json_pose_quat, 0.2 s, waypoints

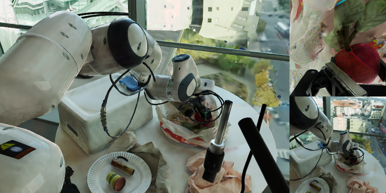R 800 -90 68, 32 -25 -91, 58 81 -1, 68. Camera -61 -297 714, 73 43 -53, 51 -86 0
{"arm": {"position": [0.800, -0.090, 0.068], "rotation": [0.196, 0.298, 0.932, -0.069], "gripper": 0.068}}

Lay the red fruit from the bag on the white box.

{"arm": {"position": [0.789, -0.083, 0.130], "rotation": [0.192, 0.283, 0.937, -0.072], "gripper": 0.028}}
